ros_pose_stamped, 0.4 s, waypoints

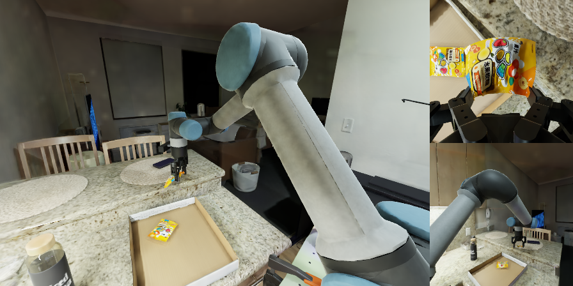R 711 113 74, -1 0 -100, 65 -76 0, 73. Camera 11 422 466, 77 -56 -29, -59 -81 1
pose: {position: {x: 0.7107, y: 0.1127, z: 0.0743}, orientation: {x: -0.939, y: -0.344, z: 0.005, w: 0.000}}
gripper: {position: 0.0725}

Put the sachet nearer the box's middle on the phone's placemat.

pose: {position: {x: 0.8307, y: 0.0704, z: 0.0768}, orientation: {x: -0.960, y: -0.280, z: 0.004, w: 0.000}}
gripper: {position: 0.0338}
